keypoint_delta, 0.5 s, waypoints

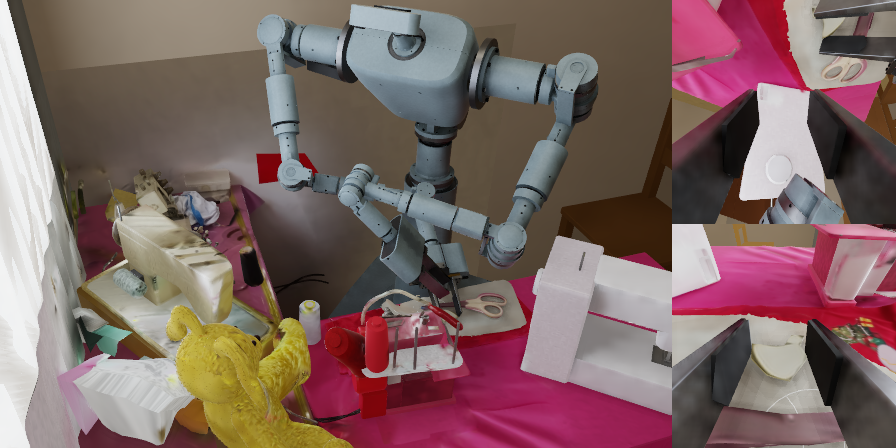R 279 1094 1218, 17 44 -88, -98 0 -19, 45. L 243 968 1165, 69 71 -13, 19 0 98, 39. Camera 1132, 0 56 83, 100 0 0

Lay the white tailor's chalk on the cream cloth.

R508508498473499495528500506 L500503502500500497502500506
